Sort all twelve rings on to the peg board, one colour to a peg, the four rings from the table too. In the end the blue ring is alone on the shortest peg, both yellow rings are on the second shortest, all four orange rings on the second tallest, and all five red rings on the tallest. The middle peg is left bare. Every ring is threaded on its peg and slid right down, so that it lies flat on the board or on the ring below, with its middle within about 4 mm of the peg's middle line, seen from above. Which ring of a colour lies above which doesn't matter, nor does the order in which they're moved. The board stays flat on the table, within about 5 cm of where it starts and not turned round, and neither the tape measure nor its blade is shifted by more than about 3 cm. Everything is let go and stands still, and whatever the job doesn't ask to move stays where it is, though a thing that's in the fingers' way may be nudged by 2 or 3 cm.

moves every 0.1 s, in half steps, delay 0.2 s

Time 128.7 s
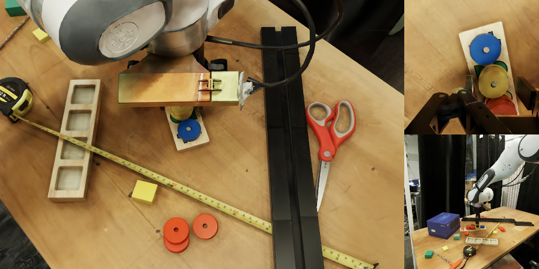C563 R489638327500600500400500500056e411512259

R483486538
R479488559
R475494571
R476502569
R479508559494498501500
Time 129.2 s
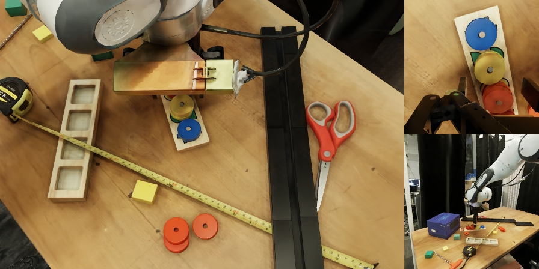C563 R487636332501600502400501500064e411513260

R488510536494498501500
R493510527494498501500
R495508519494498501500
R495506519494498501500
R493506519494498501500
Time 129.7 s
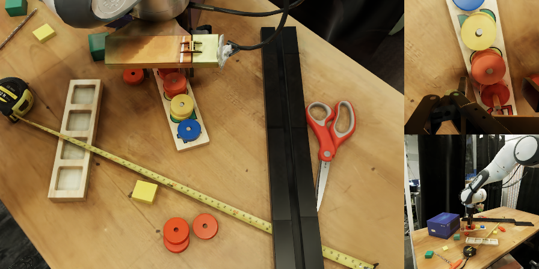C563 R483638342501600503400501500064e411516264

R493504517491498503500
R494508511491498503500
R497512508492498501500
R497514506494498501500
R496510501494498501500
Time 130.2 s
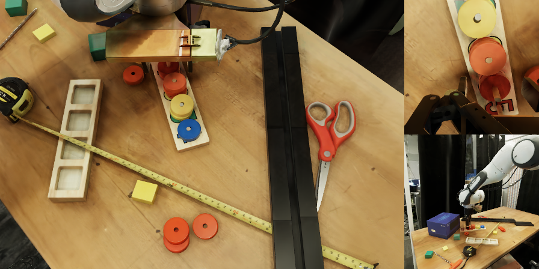C563 R483639346500600503400500500064e412518266

R498506502494498501500
R498500502494498499500
R498498502494498499500
R498498500494498499500
R498498500494500499500
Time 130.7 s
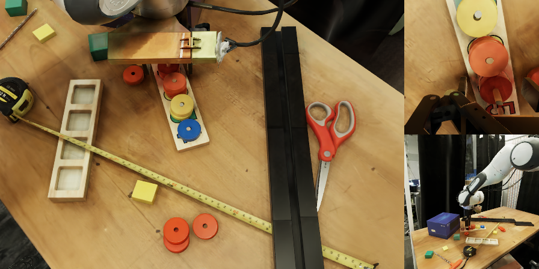C563 R483641346500600502400500500064e412519267

R498498498494500499500
R501498496494500499500
R503500492
R505500493
R505500495
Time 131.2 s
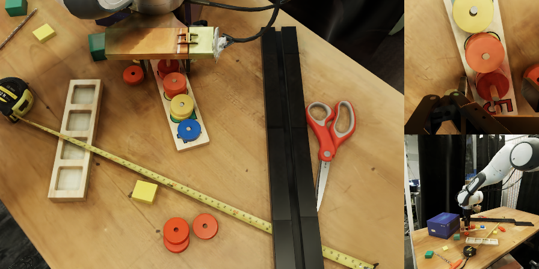C563 R482641347500600501400500500064e412520267

hold
hold
hold
hold
R500500500500500500460
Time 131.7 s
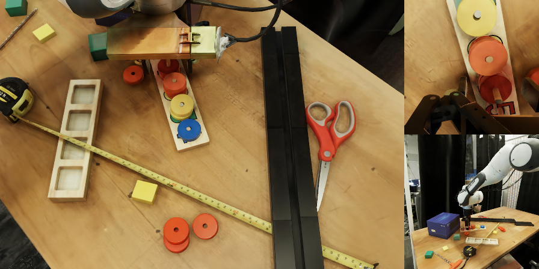C563 R483641346500600500400500500064e412520267

R500500500500500500460
R500500500500500500460
R500500500500500500460
R500500500500500500460
R500500500500500500463
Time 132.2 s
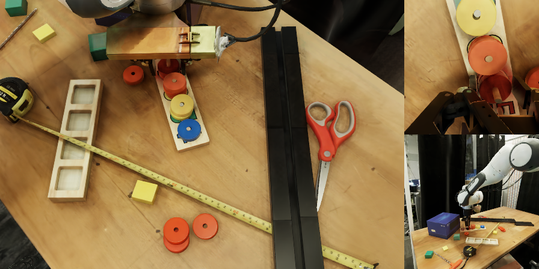C563 R482641346500600500400500500039e412520267

R497488495500500500463
R493474491500500500463
R490452486
R487432483
R486414485
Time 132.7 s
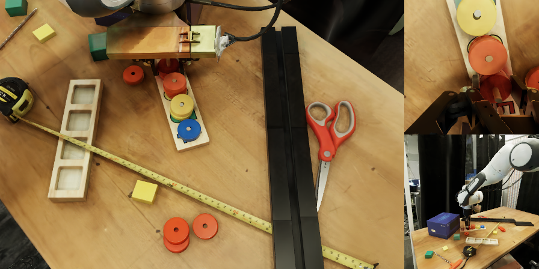C563 R483640346500600500400500500036e411519267

R484406485
R481422505
R478442521
R478462533
R483480527
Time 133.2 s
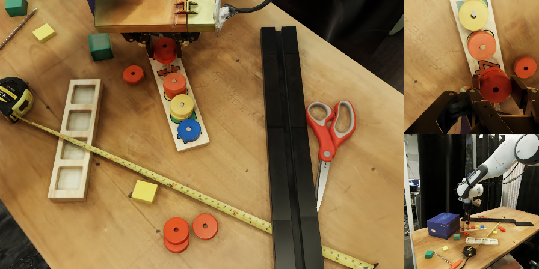C563 R482627346500600500400500500036e409515264

R487494526
R492504525500498502490
R496510524
R496512526
R496510522
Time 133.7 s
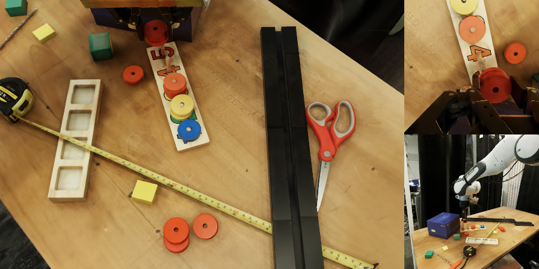C563 R479624351500600499400500499036e407515265

R499512518
R500512514
R502516513
R502512511
R501508508
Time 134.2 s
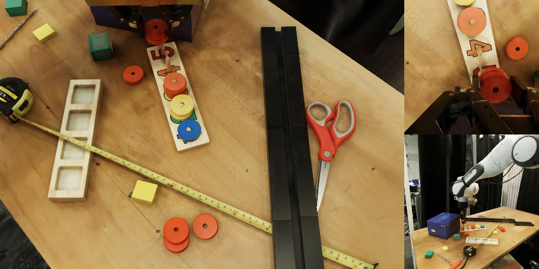C563 R479626354500600499400500499036e408517267

R501502508
R499500508
R499498506
R499498506
R497500506
R497500504
hold
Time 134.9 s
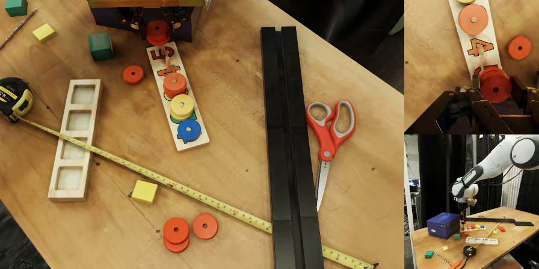C563 R479627354500600499400500499036e409518268

hold
hold
hold
hold
hold
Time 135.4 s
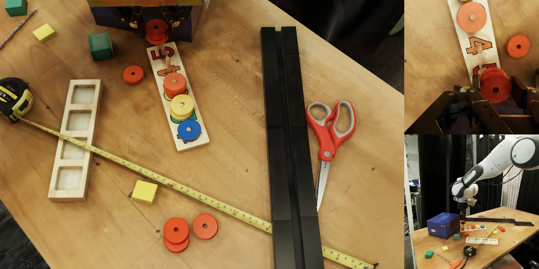C563 R479627355500600499400500499036e409518268

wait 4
R502502502
R504502503
R505504505
R507504505
R507502505
R505502505
R506500503
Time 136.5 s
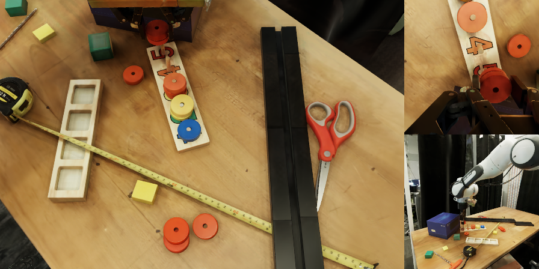C563 R479628355499600499400499499036e409518268

R504500503
R504500501
hold
R504502501
R504504503
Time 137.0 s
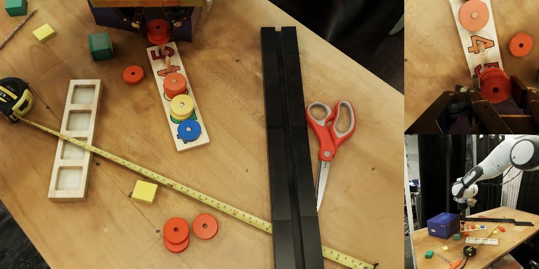C563 R479628355499600500400499499036e409519268

R502506502
R500506500
R500506500
R502506502
R502506502
R500508500
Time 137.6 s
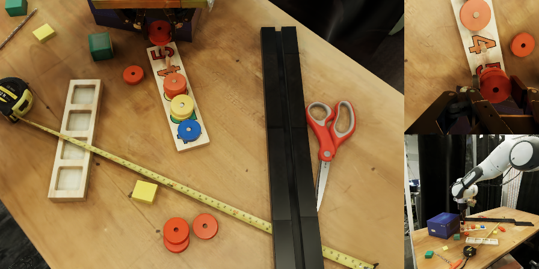C563 R480629356499600499400499499036e410520269

R500506500
hold
hold
hold
hold
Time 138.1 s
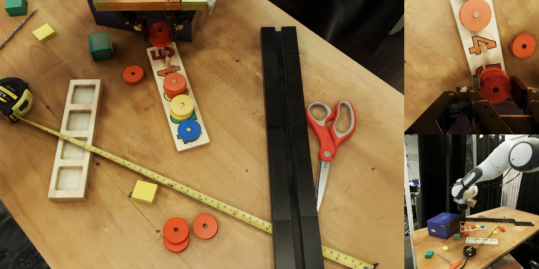C563 R480630356499600499400499499036e410520269

R500504500
R500508500500500500490
R498512498
R498512498
R500512500498500502490
R500510500
R500506500
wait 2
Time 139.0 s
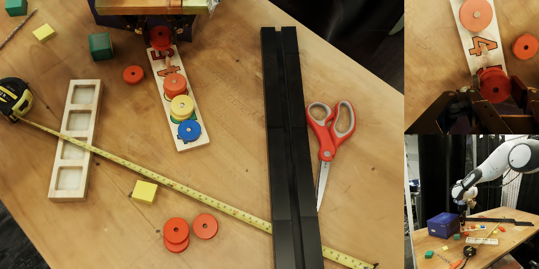C563 R480632356499600499400499499036e411521270

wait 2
R502512502500500500490
R505526507502498498490
R505538507
R505544507
R501540504
R500534502
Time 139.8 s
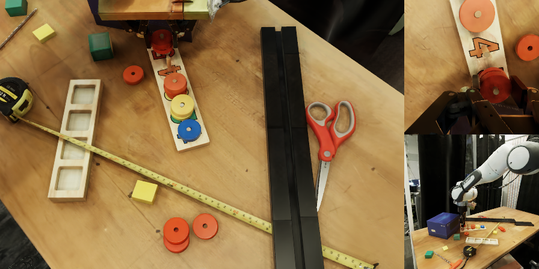C563 R480635356499600498400499499036e411523271

R498520500
R496510497
R496502497502498498528
R496500497502498498528
R496500497502498498528
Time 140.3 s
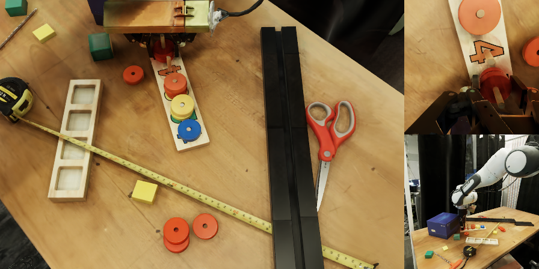C563 R480640356499600498400499499036e412525272

R494500497502498498521
R498492489502498498512
R499484480
R506480454
R512476431
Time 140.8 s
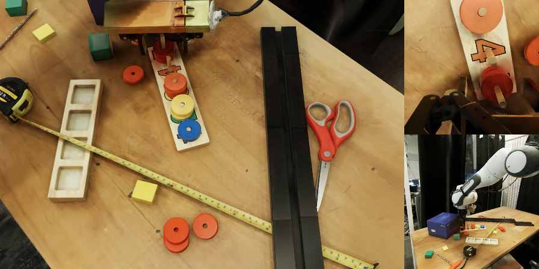C563 R481640356500600499400500499064e412525271

R512480419
R510484419
R505488426
R495490446
R493492456
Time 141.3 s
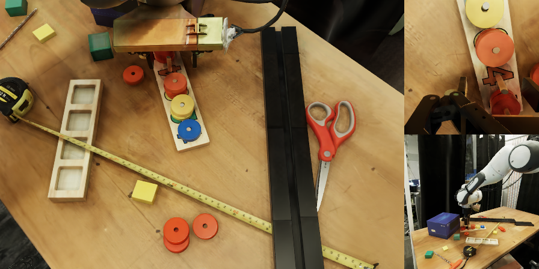C563 R485639347500600499400500499064e413521267

R492494464
R494494466
R498496467
R497494469
R497498473
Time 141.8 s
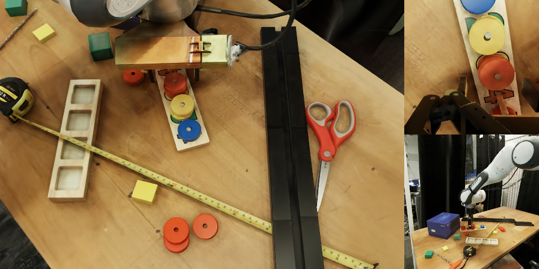C563 R486639341500600499400500498064e413518265

R496502477
R495504481
R495502483
R496498487
R496496489
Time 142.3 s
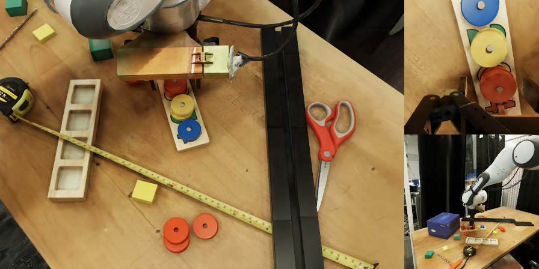C563 R486641338500600499400500498064e413518264

R498494489
R498494489
R498494489
R496492489
R495492491
R497494495
R496496499
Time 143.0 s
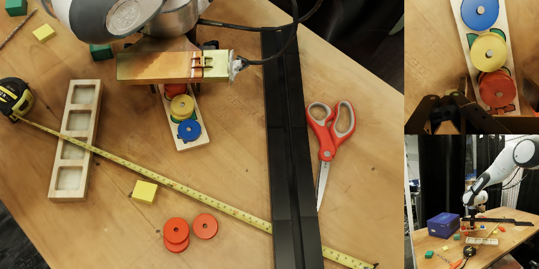C563 R486641337500600499400500498064e413517263

hold
hold
R499502504
R499502504
R501502504
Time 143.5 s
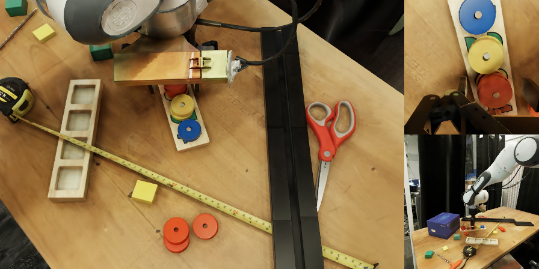C563 R485640336500600499400500498064e412516263

hold
hold
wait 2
R502502502500500500460
R500500500500500500460
R500500500500500500460
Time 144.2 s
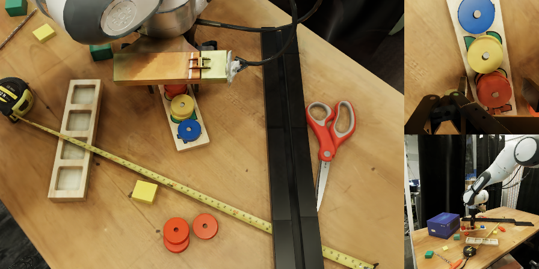C563 R485640336500600500400500498063e412516263

R500500500500500500460
R500500500500500500460
R500500500500500500463
R497490495500500500463
R493478493500500500463
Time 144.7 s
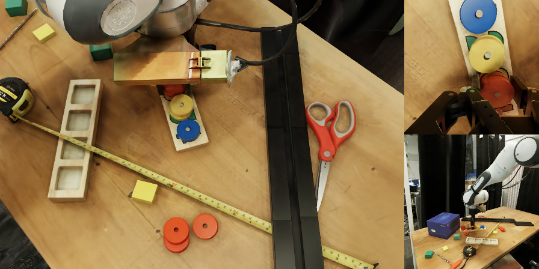C563 R485640336500600500400500498036e412516263

R490458490
R486438485
R484424489
R479418490
R477434506
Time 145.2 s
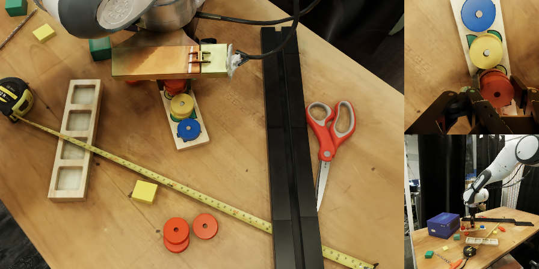C563 R486636337501600501400501498036e411514262

R477454518495502503490
R479472527495504503490
R486486522495504503490
R490496521495506503490
R495504517495506505490
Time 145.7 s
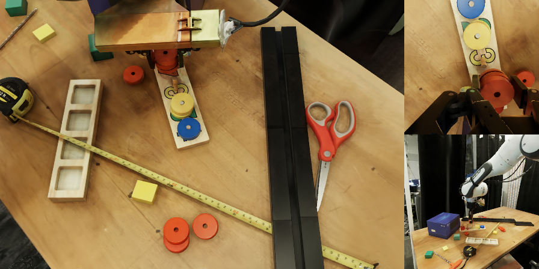C563 R483626340502600502400502497036e408511260

R499510518495506505490
R499512518495506503490
R499510516495506503490
R500514512495506503490
R504514511495506503490
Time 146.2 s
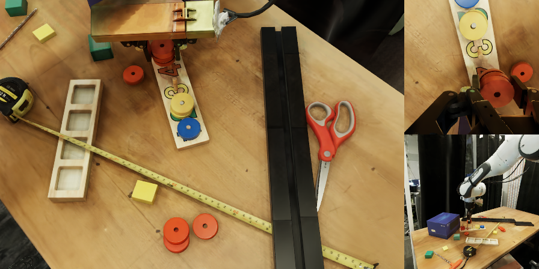C563 R482627343501600502400501497036e408512261

R505516507495506503490
R505512507495506503490
R505508505495504503490
R503504505495504503490
R503502505495504503490
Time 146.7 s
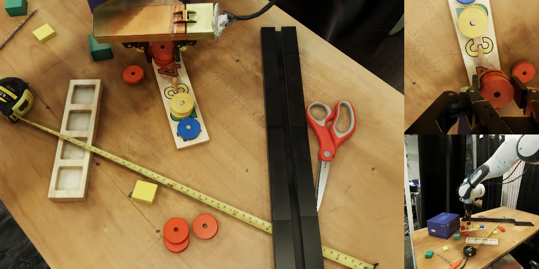C563 R482629344501600502400501497036e409513263

R502500502495504503490
R502500502495504503490
hold
hold
hold
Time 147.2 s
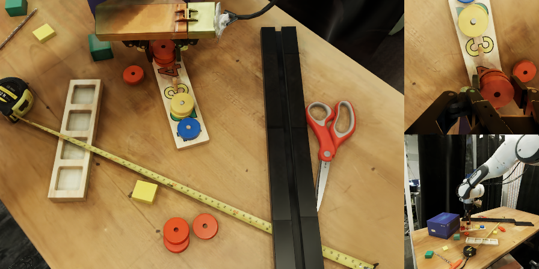C563 R482629345500600501400500498036e409514263

hold
hold
R502500500
R503502505
R505502507
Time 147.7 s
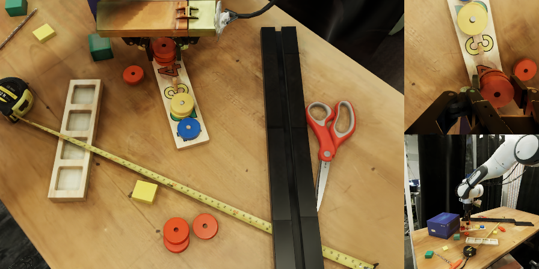C563 R482630346499600500400499499036e410515264

R505504507
R505502505
R504502503
hold
hold
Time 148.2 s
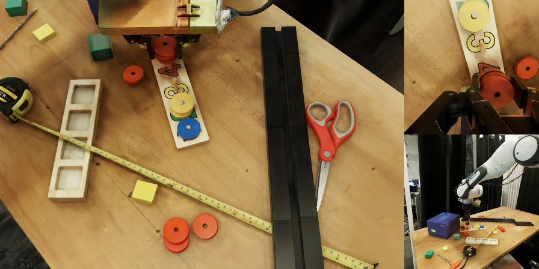C563 R482630347500600500400500499036e410516265

hold
hold
R502500498
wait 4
R500502502
R501504504
R502506502
R502506502
R502506500
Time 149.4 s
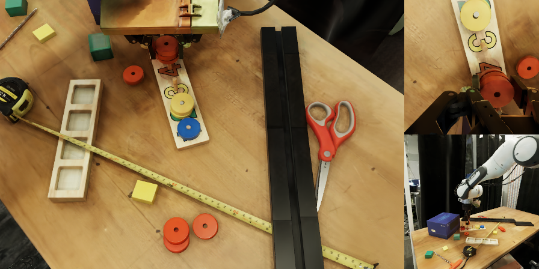C563 R483630347500600500400500499036e411516265

R502506500
R502506500
R500508500
R502506502
R502504502
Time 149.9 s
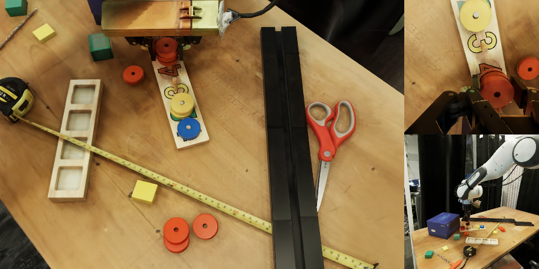C563 R483631347499600499400499499036e411517265

R502502502
hold
hold
hold
hold
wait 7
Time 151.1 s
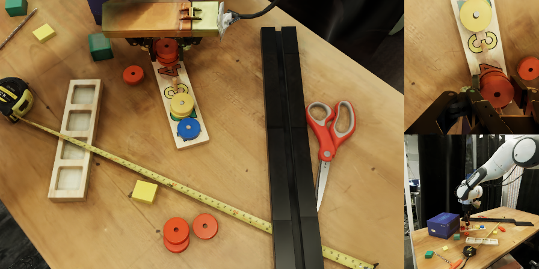C563 R483632347499600499400499499036e411517265

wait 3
R500504500
R500508500
R500512500
R500514500
R500512500498500502490
R500510500
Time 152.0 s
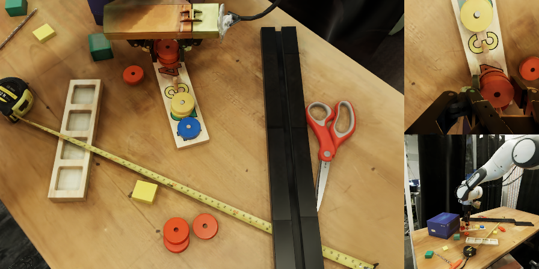C563 R483633347500600500400500499036e411518266

R500506500
hold
hold
hold
hold
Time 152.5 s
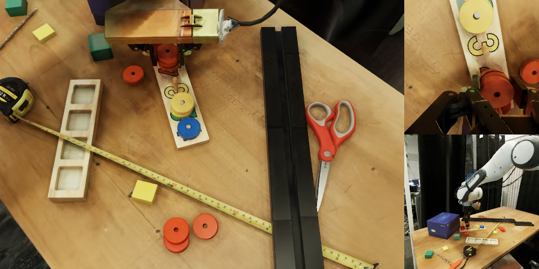C563 R483635347499600499400499499036e412518266

hold
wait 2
R500502500
R500508500
R498510498
R498512498
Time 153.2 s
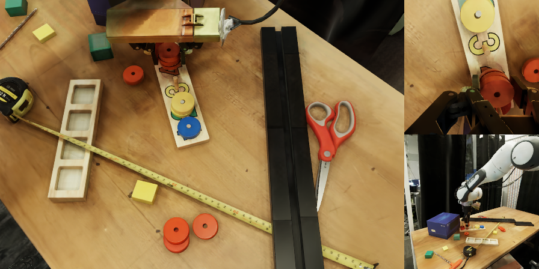C563 R483635348500600499400500499036e412519266

R498510498
R498508500
R500504500
hold
hold
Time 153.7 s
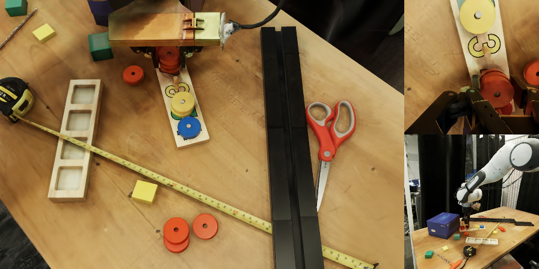C563 R483637347499600499400499499036e412520267

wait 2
R500506500
R500514500502500498490
R498518500
R498520498
R496516497
R497510495
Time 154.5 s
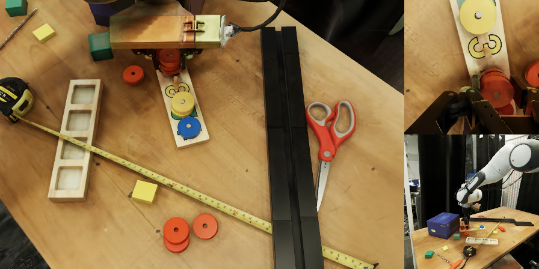C563 R483638347499600498400499499036e413521267

R497506495502500498527
R497502495502500498527
R497502495502500498527
R497502495502500498520
R495488495502500498512
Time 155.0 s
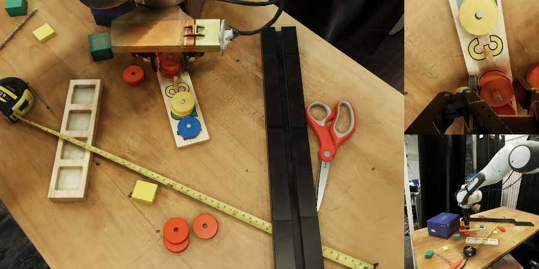C563 R483640347499600498400499499048e413521268

R495474495
R495446495502502500500
R493422495
R481412491500518500500
R468412486497532504500
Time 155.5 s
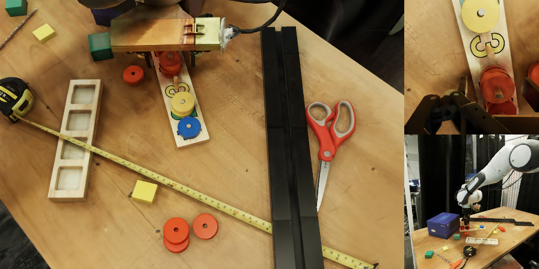C563 R484638348501600500400501499064e412520267

R456432482497544504500
R450452483495548505500
R446474482495550505500
R449488481495552505500
R450496481497554506500
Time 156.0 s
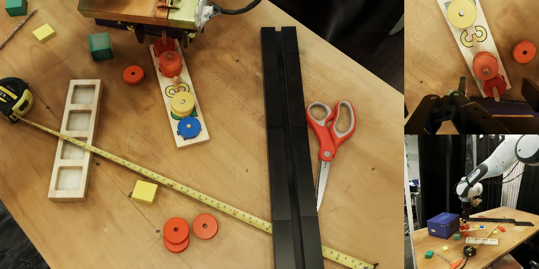C563 R481626349502600502402501520064e408514264

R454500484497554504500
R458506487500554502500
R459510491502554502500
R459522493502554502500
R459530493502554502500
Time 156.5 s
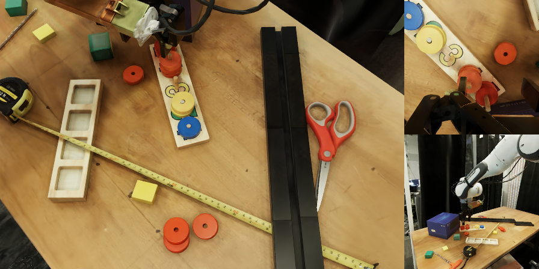C563 R474627348501600499413501550064e404512264

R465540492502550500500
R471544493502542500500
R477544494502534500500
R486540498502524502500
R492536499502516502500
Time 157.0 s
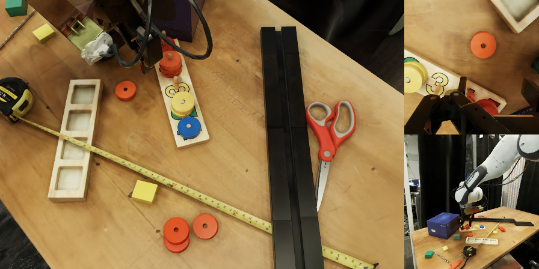C563 R468634347500600499431501572064e402511266

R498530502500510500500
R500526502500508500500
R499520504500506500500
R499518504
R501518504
